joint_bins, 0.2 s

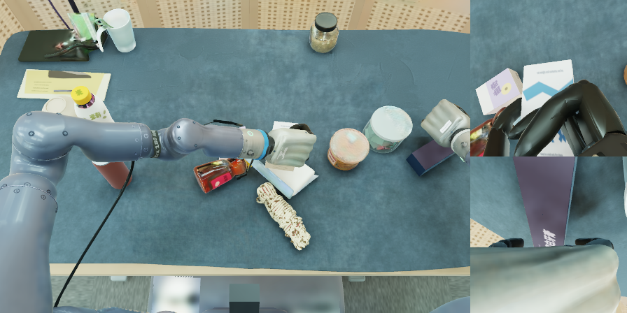R joints 39 -80 8 -51 -87 27 -37, 498 -482 63, 7 -51 -86, 81 53 -25, 69, tips -16 83 132, -24 140 143, -35 75 101, -46 77 80, -64 76 77. L joints -72 -98 -32 -70 31 -6 134, 434 -70 108, 52 13 -85, -13 -96 -23, 62, tips 4 84 132, 17 137 147, 28 73 101, 37 82 77, 52 86 66. Camera 16 -3 872, 44 5 -90, 6 -100 -2

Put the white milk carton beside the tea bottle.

129 144 146 98 173 116 89 193 128 128 128 128 128 128 128 128 128 128 128 128 128 128 128 133 145 142 99 121 156 118 45 128 128 128 128 128 128 128 128 128 128 128 128 128 128 128
